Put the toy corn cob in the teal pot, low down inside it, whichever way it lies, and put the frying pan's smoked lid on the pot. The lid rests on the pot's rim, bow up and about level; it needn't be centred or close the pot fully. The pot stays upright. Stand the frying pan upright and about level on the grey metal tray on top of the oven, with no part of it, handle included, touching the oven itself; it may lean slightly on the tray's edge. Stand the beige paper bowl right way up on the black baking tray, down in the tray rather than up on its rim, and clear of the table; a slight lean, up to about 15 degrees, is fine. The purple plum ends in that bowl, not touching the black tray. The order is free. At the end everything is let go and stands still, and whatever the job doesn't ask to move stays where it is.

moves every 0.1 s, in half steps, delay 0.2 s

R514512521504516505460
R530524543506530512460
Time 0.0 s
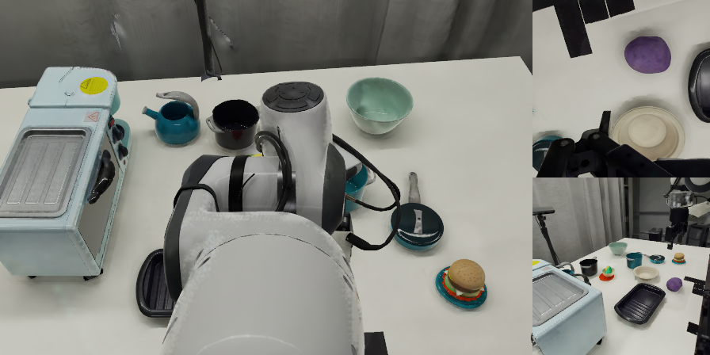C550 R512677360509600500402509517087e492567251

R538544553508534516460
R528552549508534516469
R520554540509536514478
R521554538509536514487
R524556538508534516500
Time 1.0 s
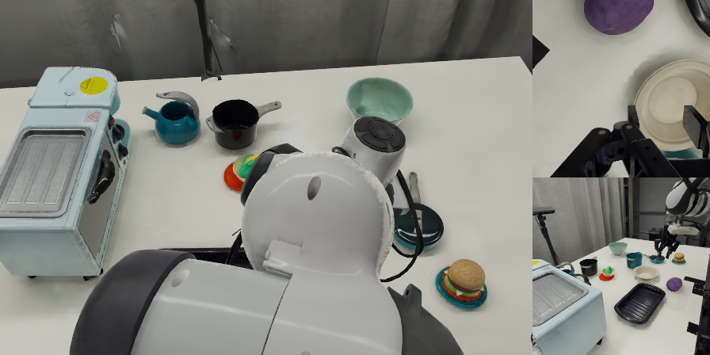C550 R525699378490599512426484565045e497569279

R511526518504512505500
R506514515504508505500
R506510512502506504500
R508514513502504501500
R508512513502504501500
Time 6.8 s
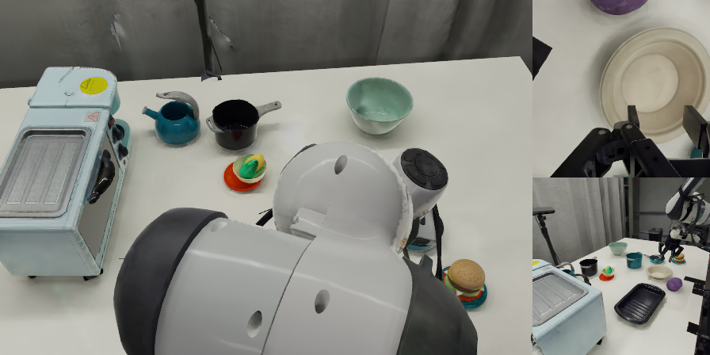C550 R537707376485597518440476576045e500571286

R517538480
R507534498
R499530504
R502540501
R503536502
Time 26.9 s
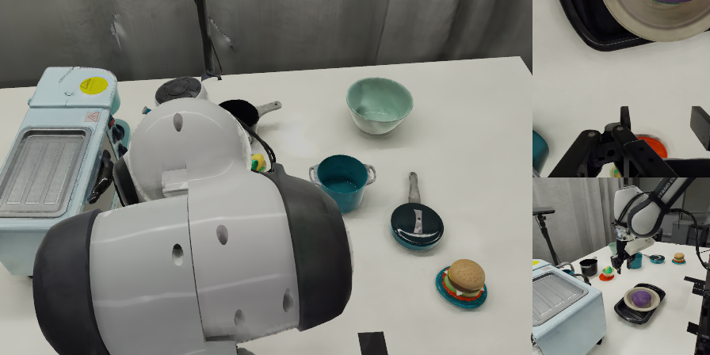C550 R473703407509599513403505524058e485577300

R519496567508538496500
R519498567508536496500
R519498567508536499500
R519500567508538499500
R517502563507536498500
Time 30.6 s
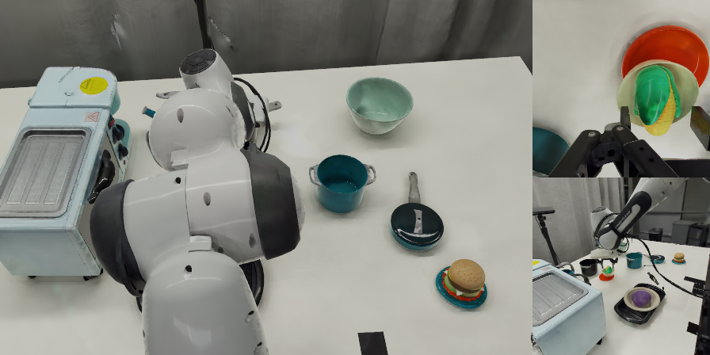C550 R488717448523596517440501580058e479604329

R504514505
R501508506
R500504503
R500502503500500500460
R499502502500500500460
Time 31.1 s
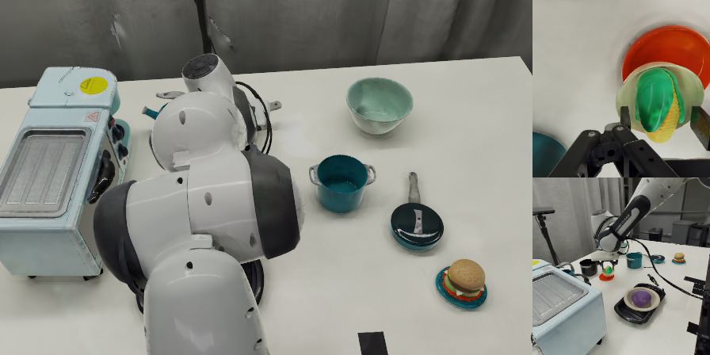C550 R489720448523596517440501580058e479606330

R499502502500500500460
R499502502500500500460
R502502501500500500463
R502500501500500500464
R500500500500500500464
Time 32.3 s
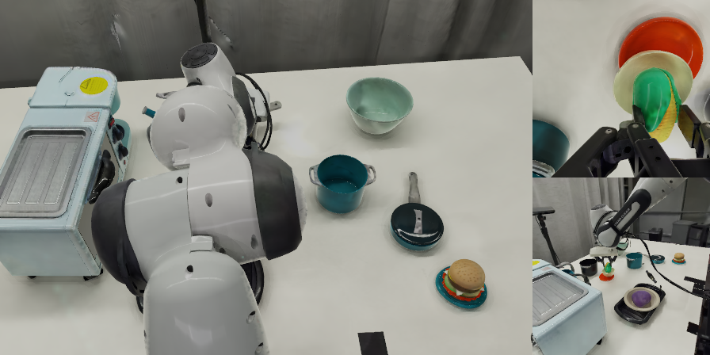C550 R489712449523596517438501578037e481603328

R563466480490470507490
R551476478490470507490
R555476476490472507490
R565476477491472508490
R562480477491472508490
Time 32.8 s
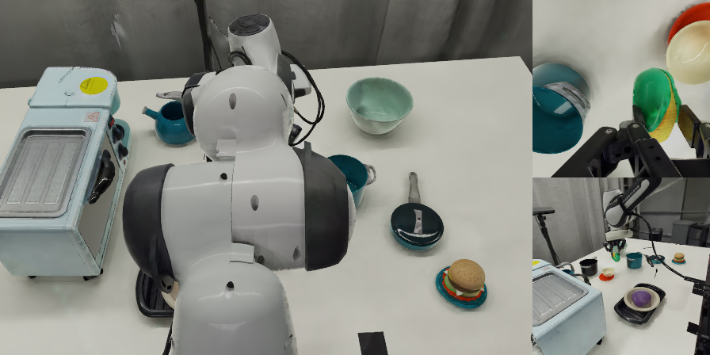C550 R505701444513598512418504557037e491595323

R560486477490472507490
R561488479490472507490
R562490481490472507490
R558496483491474506490
R536500489495482504490
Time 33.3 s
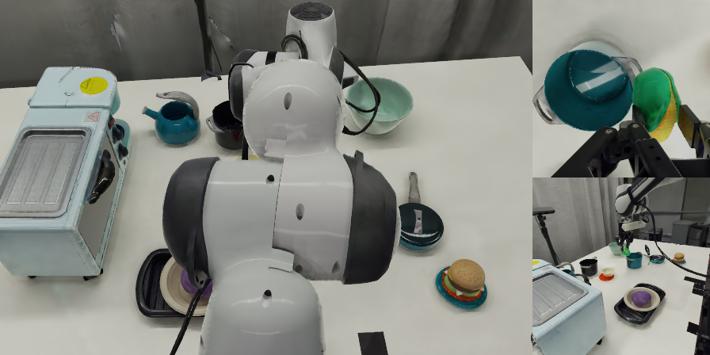C550 R522697438505600505406502534037e500594322

R525502494498488503490
R524504491496488502490
R530504490496490502490
R522502494498492503490
R514500495498492503490
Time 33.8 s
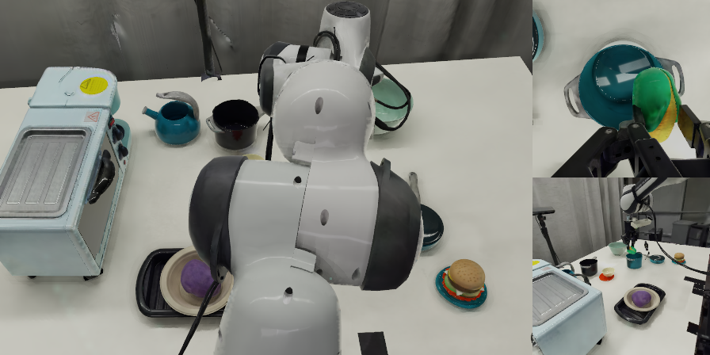C550 R532697435501600501402501519037e506595322

R512500497497494500490
R514502498
R512504497
R514504495
R512504497
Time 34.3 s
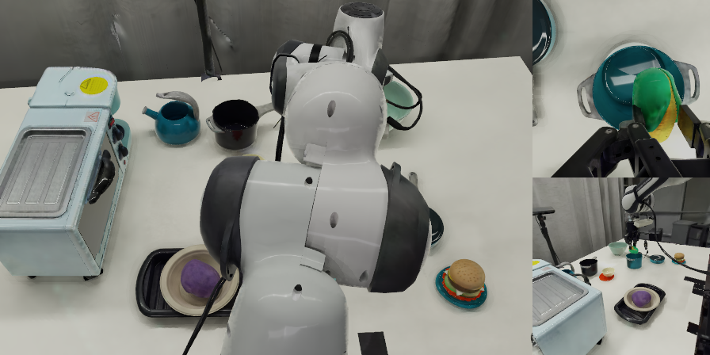C550 R536698434500600499401500515037e508597323

R507502498
hold
hold
hold
hold
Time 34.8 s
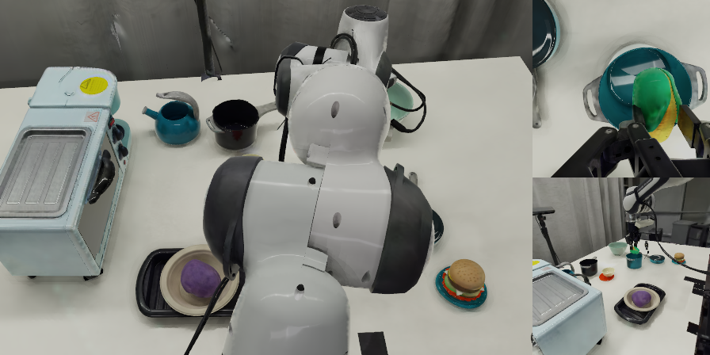C550 R538699433500600499401500515036e509597323

hold
hold
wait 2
R503528502
R508558506
R510574507
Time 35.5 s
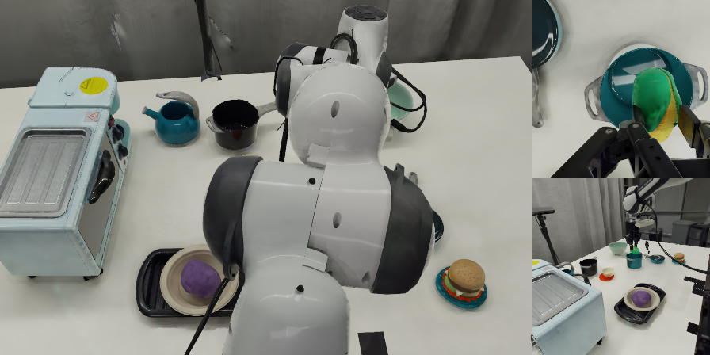C550 R538699433500600499401500515036e509597323

R507560508
R502536504
R500518503
R500522503
R500522503
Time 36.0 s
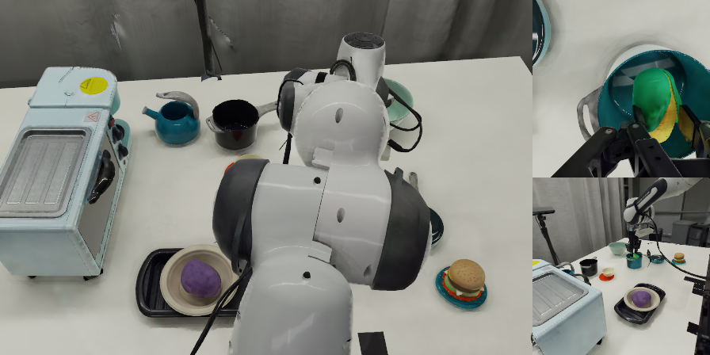C550 R539713433500600499401500515036e510602326

R500524503
R500520503
R500514503
R502514501
R502516501
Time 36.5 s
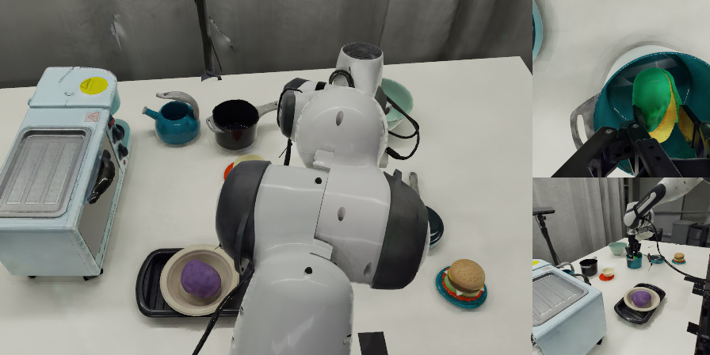C550 R539718434500600499401500515036e511605328

R502516501
R500510503
R500506503
hold
R502500501500500500518
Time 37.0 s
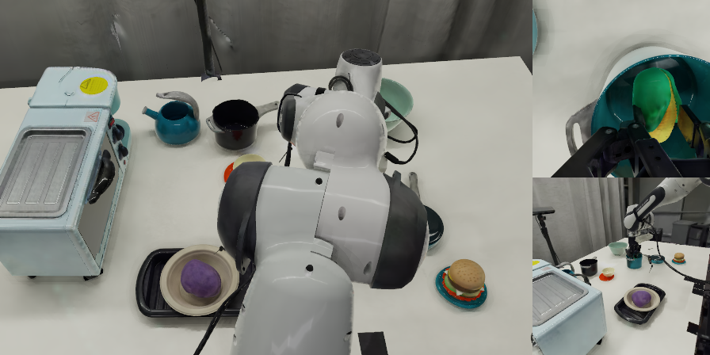C550 R539721434500600499401500515036e511606329

R502500501500500500518
R502500501500500500518
R499500502500500500512
hold
hold
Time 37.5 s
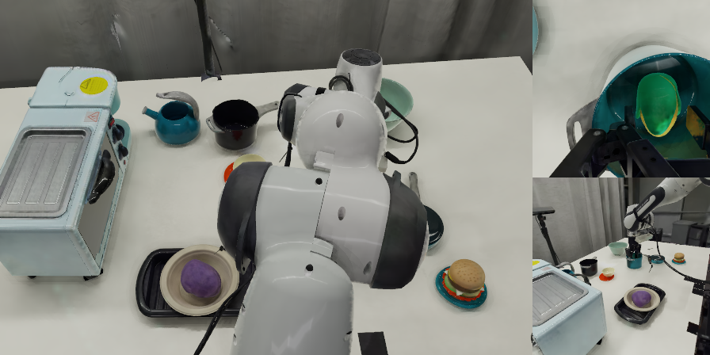C550 R539721434500600499401500515053e511606329

hold
hold
hold
R500468500
R500434500
R518408483
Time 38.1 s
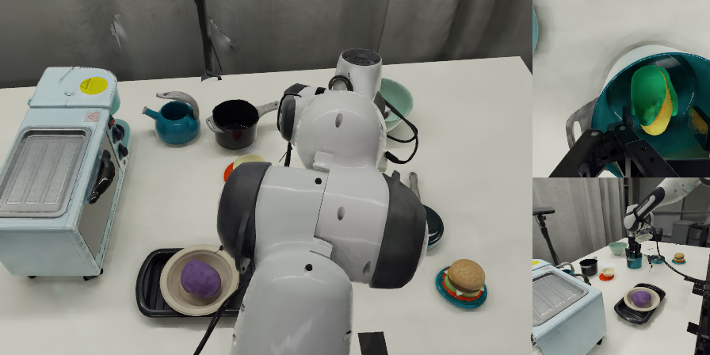C550 R539720434500600499401500515054e511605328

R536412469
R556454459
R557482458
R554502458
R554498461
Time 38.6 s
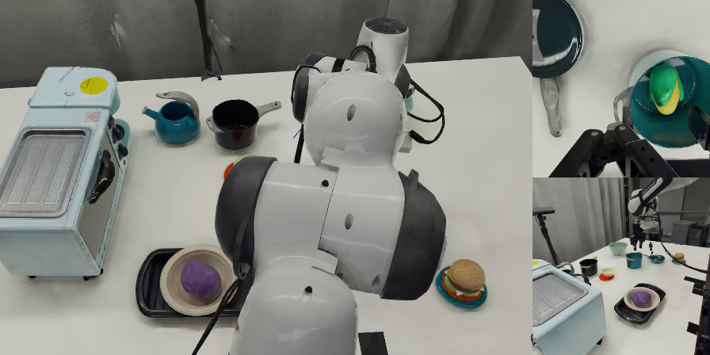C550 R548703428500600499401500515054e512597321

R556498459502498501486
R557502458502498501486
R557506458502498501488
R553504460
R530500477
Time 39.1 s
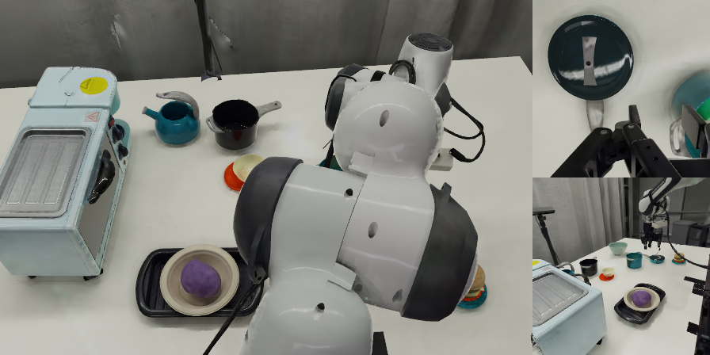C550 R563703418500600499401500515042e516594317

R524502481
R524504481
R534506475
R524502481
R514502488
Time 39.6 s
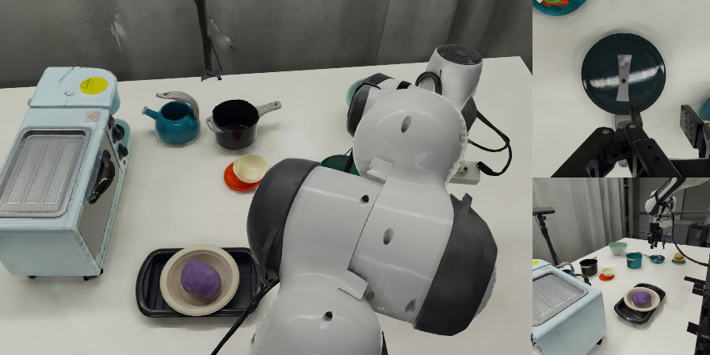C550 R572704411500600499401500514040e519593314

R510502490
R514504488
R513502490
R512502491
R512502491
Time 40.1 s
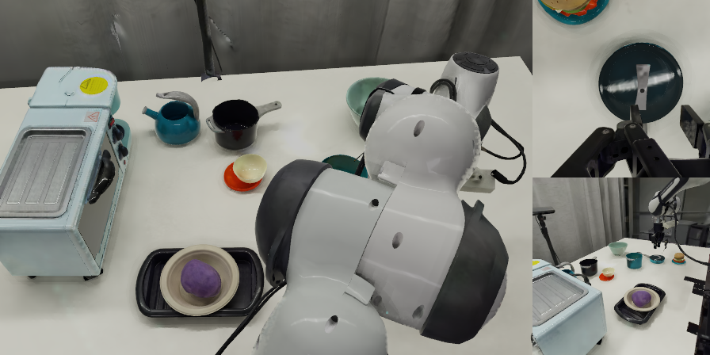C550 R577705408500600499401500514040e521592313

R512502491
R506502495
hold
hold
hold
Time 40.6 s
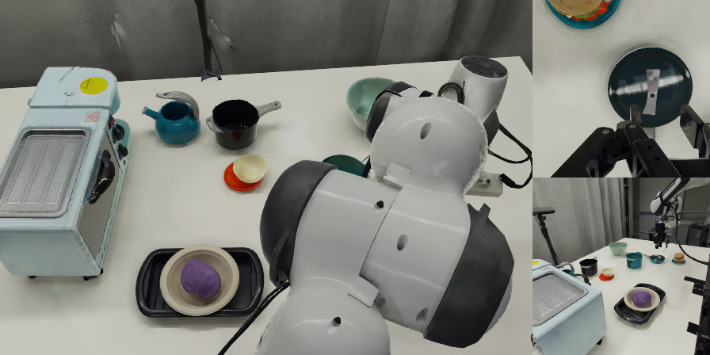C550 R579705406499600499401500514040e521592313

hold
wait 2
R497526500500506500500
R496546502500510500500
R498552503500510497500
R499538504
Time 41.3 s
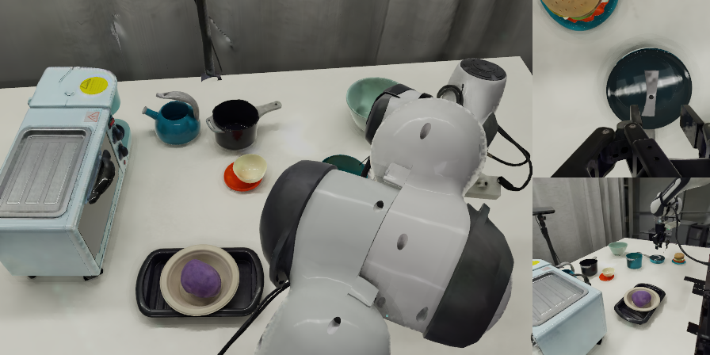C550 R579708406499600500401499517040e521593313

R502524501
R503524500
R504524501
R502518501
R502514501
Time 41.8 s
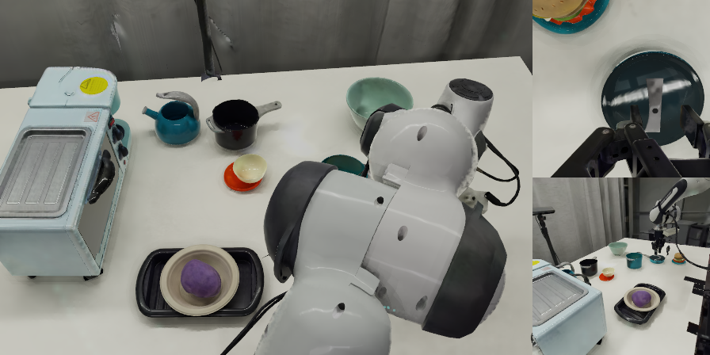C550 R578717406500600500402500520040e522596316

R502516501
R502516501
R502514501
R502506501
hold
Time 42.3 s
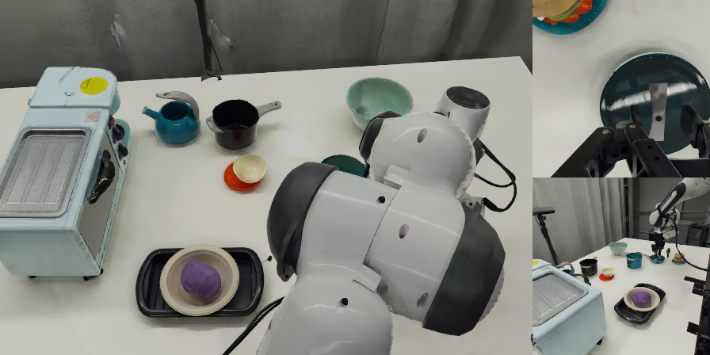C550 R578721406500600500402500520040e523598317

R500500503500500500460
R502500501500500500460
R500502500500500500462
R500502500500500500471
R500502500500500500480
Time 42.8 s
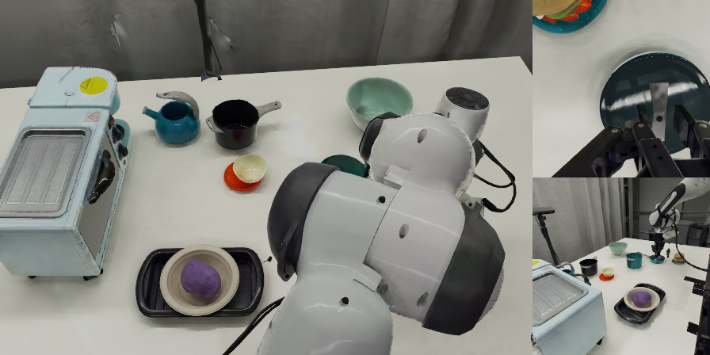C550 R578721406500600500402500520024e523598317

R500500500500500500487
R500500500500500500487
R500500500500500500487
R495468504
R490436507
R462410521499498502490
R438410533497496500490
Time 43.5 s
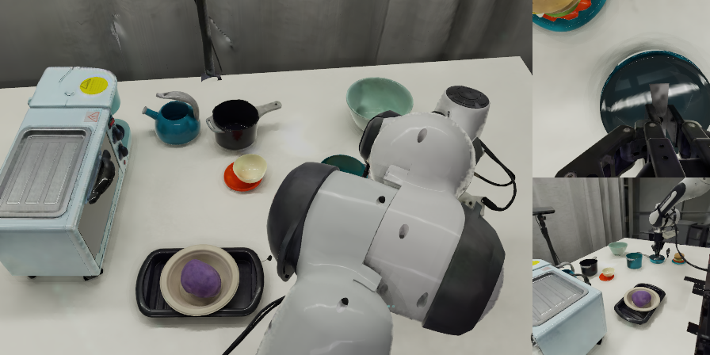C550 R578718407500600500402500520013e522597317

R433440539
R445458534
R456474529500498500490
R450472533
R442474534
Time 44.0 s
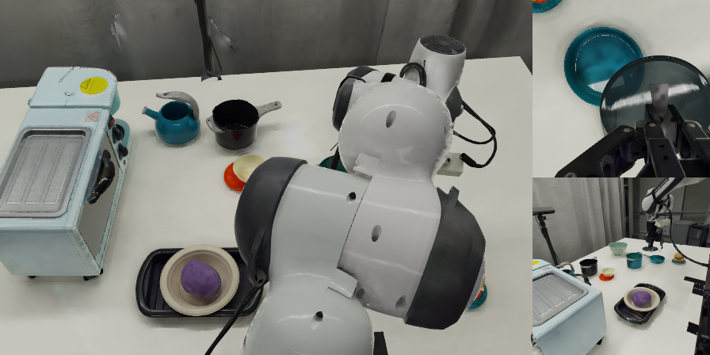C550 R564701416500600500402500517013e516592315

R442476534498498499490
R446484532
R453490530500498500490
R466496522
R475498516
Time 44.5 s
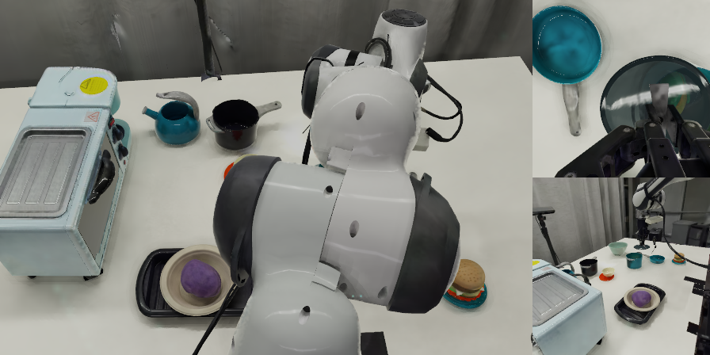C550 R550695425500600500401500515013e511592317

R478500513
R476500515
R482500511
R488500509
R490500507
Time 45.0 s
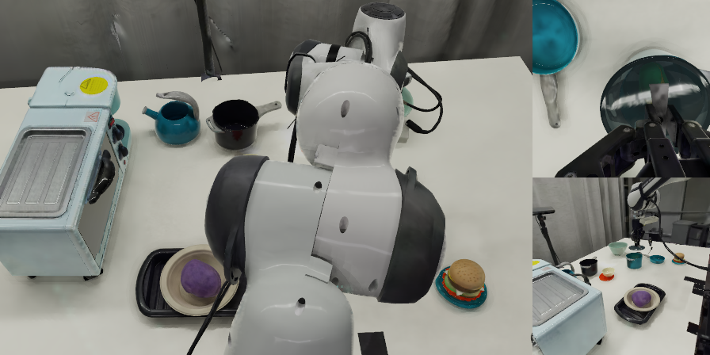C550 R543695430500600500401500515013e509594319

R487500508
R487500508498498499490
R487500508
R494500505
hold
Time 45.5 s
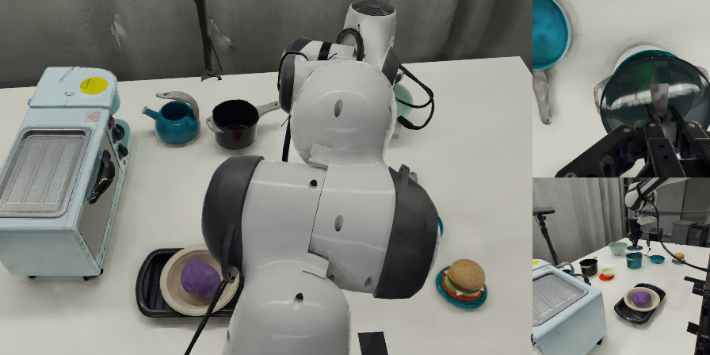C550 R540695432500600500401500514013e509594320

hold
hold
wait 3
R500522497
R500538497
R500546500
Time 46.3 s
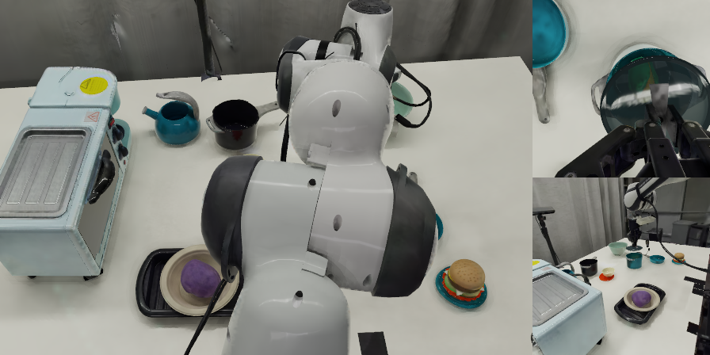C550 R539695432500600499401500514013e508595321

R502530501
R500518500
R500518500
R500520500
R502518501
